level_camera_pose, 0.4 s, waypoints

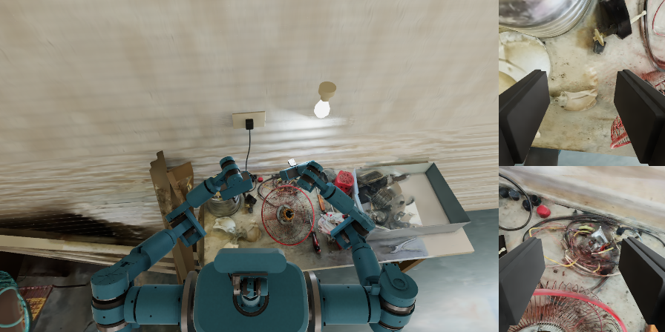R 175 1204 781, -22 85 48, 92 2 39, 51. L -61 1212 651, 11 99 4, 91 -12 39, 42. Camera 1405, -1 83 56, 100 1 0
R544801445478585548592502539051 L485803413511599504591488539042

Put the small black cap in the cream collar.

R543801445478585548592502539051 L495821415511599504591489539043
